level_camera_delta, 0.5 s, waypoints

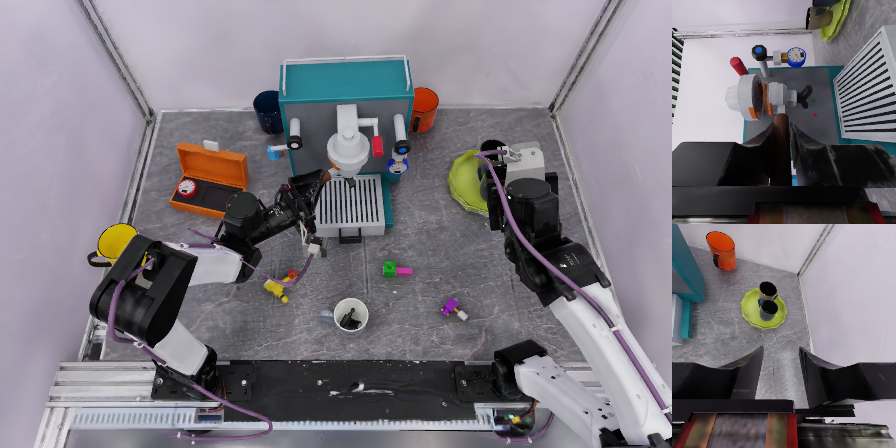R 320 695 435, 27 40 88, 93 -35 -12, 57. L -51 753 528, 87 1 50, -2 100 2, 22. Camera 952, -2 87 49, 100 2 0

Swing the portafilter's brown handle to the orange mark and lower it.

R480513503503503508517 L485503487498502500478
